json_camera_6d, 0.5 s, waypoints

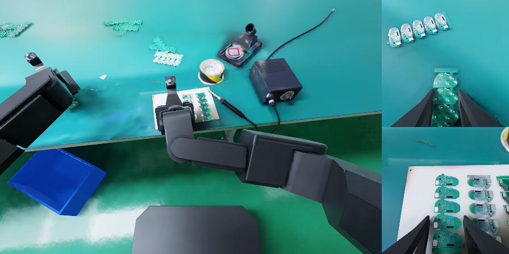R -53 -46 539, -13 -23 96, 98 -15 10, 46. L -436 -122 585, -42 -5 91, 75 -57 32, 33. Base. Camera 460, 0 -50 -87
{"right": {"position": [-0.053, -0.046, 0.539], "rotation": [-0.120, -0.961, -0.247, 0.984, -0.149, 0.101], "gripper": 0.046}, "left": {"position": [-0.436, -0.122, 0.585], "rotation": [-0.503, -0.818, -0.279, 0.755, -0.573, 0.319], "gripper": 0.033}, "base": [0.000, 0.000, 0.000]}

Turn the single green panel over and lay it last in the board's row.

{"right": {"position": [-0.057, -0.058, 0.522], "rotation": [-0.057, -0.976, -0.209, 0.966, -0.107, 0.236], "gripper": 0.047}, "left": {"position": [-0.435, -0.120, 0.583], "rotation": [-0.516, -0.813, -0.270, 0.747, -0.582, 0.322], "gripper": 0.027}, "base": [0.000, 0.000, 0.000]}
